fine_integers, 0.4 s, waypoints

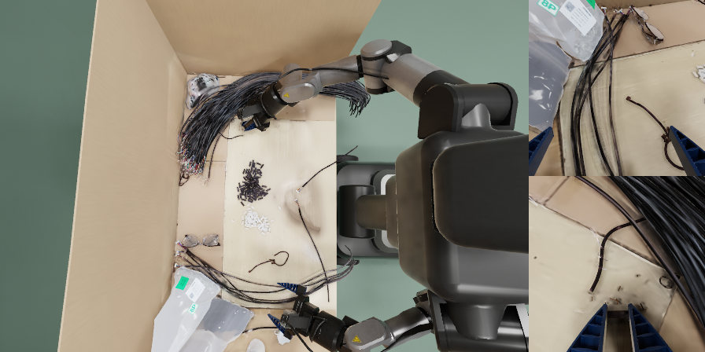R 471 -313 13, 56 31 -76, 49 -87 0, 19. L 347 304 130, 79 -24 -57, -28 -96 1, 101. Camera 405 -11 1096, -1 -10 -100, -100 -2 1
47096,-31255,1258,-27073,-7047,-9929,1877,34750,30426,12965,26383,-3762,13809,10100

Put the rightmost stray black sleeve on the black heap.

46978,-31104,2221,-27088,-7056,-9869,0,34750,30426,12965,26383,-3762,13809,10100
